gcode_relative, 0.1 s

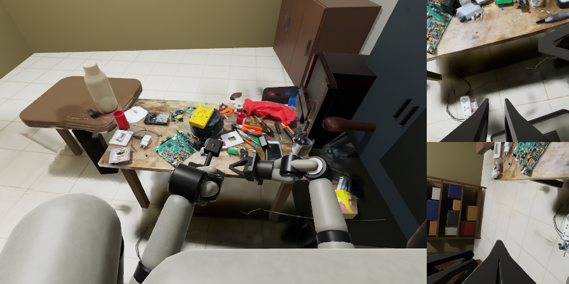R 478 3 203, 38 85 -36, 13 -44 -89, 0. L 433 77 212, 60 -14 -79, -33 -94 -8, 15. Base. Camera 66 59 746, 69 1 -72, 0 -100 -1

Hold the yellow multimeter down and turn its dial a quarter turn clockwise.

T2 G91 G1 X0.0 Y0.0 Z0.0 A0.0 B0.0 C0.0 S15.6
M100 (base) 4.9 0.6 0.0
